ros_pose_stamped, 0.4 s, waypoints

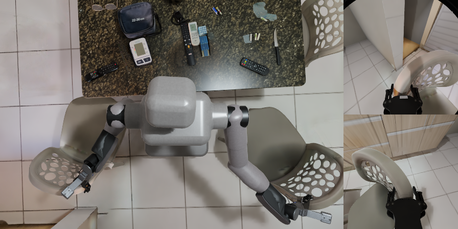R -457 -707 25, -9 -71 -70, -98 18 -5, 61. L -389 515 9, -61 43 -67, 61 79 -4, 59. Camera -3 -1 1400, 1 2 -100, 1 -100 -2
right_pose: {position: {x: -0.4569, y: -0.7073, z: 0.0252}, orientation: {x: 0.583, y: -0.714, z: 0.267, w: 0.281}}
right_gripper: {position: 0.0609}
left_pose: {position: {x: -0.3895, y: 0.5154, z: 0.0087}, orientation: {x: -0.303, y: -0.861, z: -0.114, w: 0.392}}
left_gripper: {position: 0.0589}

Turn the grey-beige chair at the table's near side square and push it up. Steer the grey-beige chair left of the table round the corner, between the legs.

right_pose: {position: {x: -0.4613, y: -0.6967, z: 0.0286}, orientation: {x: 0.522, y: -0.759, z: 0.276, w: 0.272}}
right_gripper: {position: 0.0183}
left_pose: {position: {x: -0.3869, y: 0.5779, z: 0.0246}, orientation: {x: -0.258, y: -0.874, z: -0.166, w: 0.377}}
left_gripper: {position: 0.0218}
